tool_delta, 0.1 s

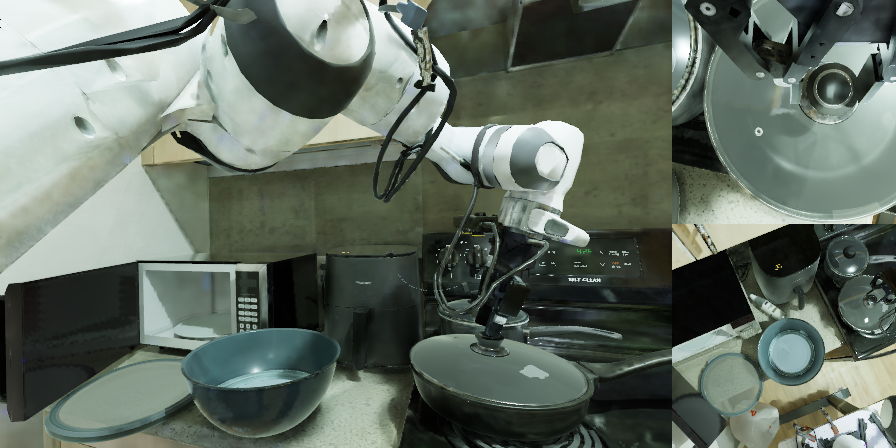R 256 171 562, -33 94 9, -12 5 -99, 48. Camera 359, 0 -2 100, 100 3 0

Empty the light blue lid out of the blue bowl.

R458505493497501473497
